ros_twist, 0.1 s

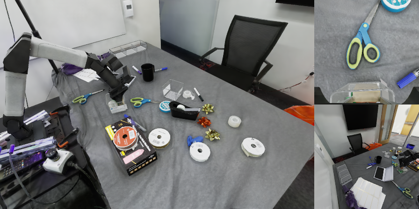R 457 -57 64, 40 -15 -90, -37 -93 -1, 49. Camera 273 -728 608, 40 62 -67, 81 -58 -5

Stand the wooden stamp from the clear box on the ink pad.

twist: {linear: {x: 0.000, y: 0.000, z: 0.000}, angular: {x: 0.00, y: 0.00, z: 0.00}}
gripper: {position: 0.047}
